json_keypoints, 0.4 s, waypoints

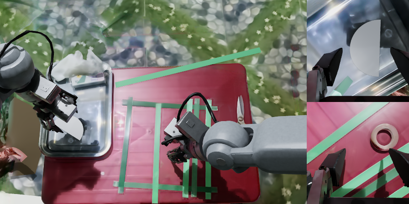R 336 -88 41, 24 28 -93, 77 -64 0, 63. L 411 217 42, -15 -23 -96, -84 54 0, 70. Camera 96 -20 1033, 35 -1 -94, -2 -100 0
{"right": {"points": [308.1, -121.9, 152.2, 304.6, -61.4, 40.6, 368.2, -114.7, 40.5]}, "left": {"points": [429.5, 245.2, 156.9, 373.2, 241.4, 41.7, 449.6, 193.0, 41.5]}}

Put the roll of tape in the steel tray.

{"right": {"points": [346.6, -124.1, 143.2, 343.4, -63.9, 31.5, 406.7, -117.0, 31.6]}, "left": {"points": [429.7, 245.8, 154.3, 373.7, 241.8, 39.2, 449.7, 193.9, 38.9]}}
